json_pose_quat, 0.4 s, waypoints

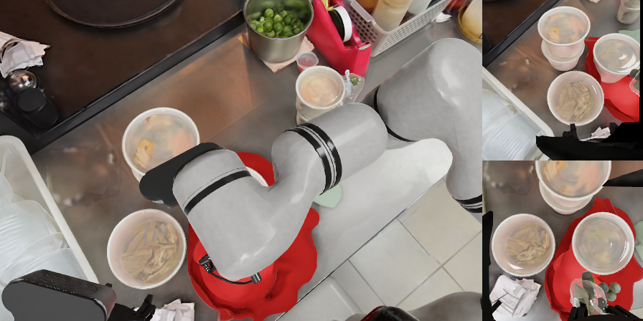R 263 23 196, 0 0 -100, -14 -99 0, 23. L 310 189 198, 30 -30 -90, -78 -62 -5, 58. Camera 206 53 792, 27 -21 -94, -61 -79 0
{"right": {"position": [0.263, 0.023, 0.196], "rotation": [0.000, -0.998, 0.069, 0.001], "gripper": 0.023}, "left": {"position": [0.310, 0.189, 0.198], "rotation": [0.072, 0.876, -0.430, 0.206], "gripper": 0.058}}

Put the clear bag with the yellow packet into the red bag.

{"right": {"position": [0.261, 0.040, 0.137], "rotation": [0.001, -0.995, 0.100, 0.002], "gripper": 0.000}, "left": {"position": [0.310, 0.189, 0.197], "rotation": [0.075, 0.876, -0.427, 0.213], "gripper": 0.057}}
